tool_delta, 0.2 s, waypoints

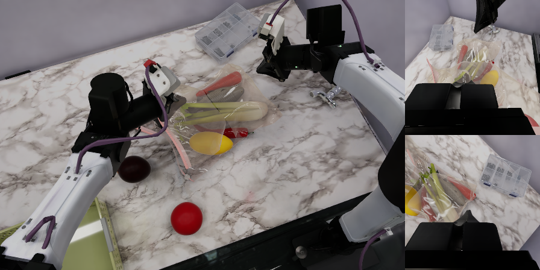R 151 608 402, -72 58 37, 43 -4 90, 0. L -59 570 287, 76 30 57, 60 0 -80, 0. Camera 743, -1 95 33, 100 1 0

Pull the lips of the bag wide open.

R496490503505499504500 L572500529503495498500
